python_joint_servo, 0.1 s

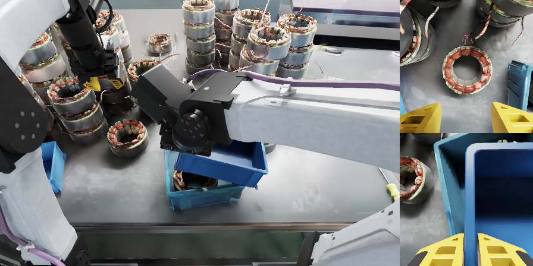R joints 56 83 67 -45 25 59, 251 21 182, 59 13 -79, -9 -97 -23, 7. L joints -1 108 113 -81 -1 -10, 398 221 225, 24 1 -97, 15 -99 3, 39. Camera -77 -14 556, 68 0 -74, -1 -100 -1
right.servo_j([0.983, 1.447, 1.164, -0.779, 0.436, 1.030])
right.gripper.move(0.007)
left.servo_j([-0.022, 1.893, 1.974, -1.415, -0.013, -0.180])
left.gripper.move(0.039)

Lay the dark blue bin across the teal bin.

right.servo_j([1.031, 1.641, 1.332, -0.716, 0.579, 0.812])
right.gripper.move(0.000)
left.servo_j([-0.016, 1.862, 1.988, -1.530, -0.014, -0.148])
left.gripper.move(0.038)
